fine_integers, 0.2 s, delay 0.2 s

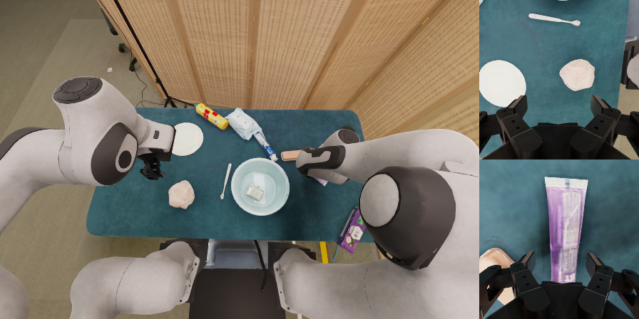R 433 -347 25, 0 0 -100, -83 55 0, 68. L 333 253 313, 1 1 -100, -100 0 -1, 85. Camera 142 -12 846, 37 3 -93, 5 -100 -1
43256,-34710,2540,14892,-27659,4,6776,33287,25278,31278,-22168,22058,-11,8491

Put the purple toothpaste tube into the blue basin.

43240,-34820,2425,14893,-27663,-11,6793,33284,25275,31274,-22168,22059,-10,8493
